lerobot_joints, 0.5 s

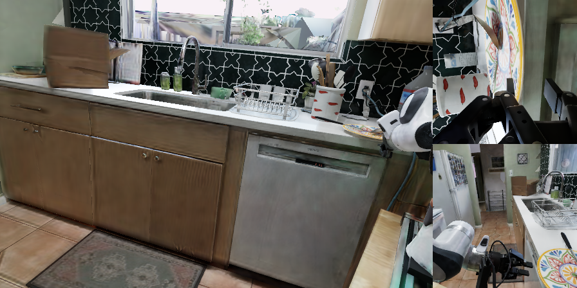R joints -45 -19 -12 -173 -165 129 81, 217 -390 25, 34 -89 -30, -10 28 -95, 40. Camera 124 737 256, 60 -74 -32, -75 -65 10
{"j1.pos": -45.2, "j2.pos": -18.7, "j3.pos": -11.7, "j4.pos": -173.5, "j5.pos": -164.8, "j6.pos": 129.1, "j7.pos": 81.1, "grip.pos": 45}

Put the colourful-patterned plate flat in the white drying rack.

{"j1.pos": -49.5, "j2.pos": -18.8, "j3.pos": -7.3, "j4.pos": -174.3, "j5.pos": -165.4, "j6.pos": 127.8, "j7.pos": 82.0, "grip.pos": 45}
